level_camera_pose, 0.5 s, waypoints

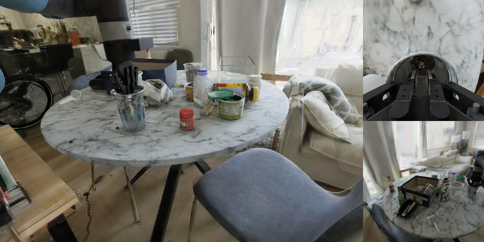R -163 166 496, 0 100 0, -21 0 -98, 16. Camera 264, -3 45 89, 100 6 0
R459542374500600500479500402016

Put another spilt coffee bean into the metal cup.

R454510373500600500478500402016
